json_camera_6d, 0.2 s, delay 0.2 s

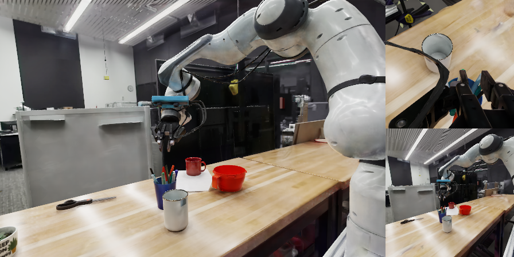R -98 67 658, -6 77 -64, -100 -1 8, 24. Camera 337, -3 -100 -9
{"arm": {"position": [-0.098, 0.067, 0.658], "rotation": [-0.056, -0.640, -0.766, -0.997, -0.009, 0.080], "gripper": 0.024}}

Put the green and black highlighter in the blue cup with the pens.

{"arm": {"position": [-0.098, 0.066, 0.663], "rotation": [-0.074, -0.659, -0.749, -0.996, 0.008, 0.091], "gripper": 0.024}}
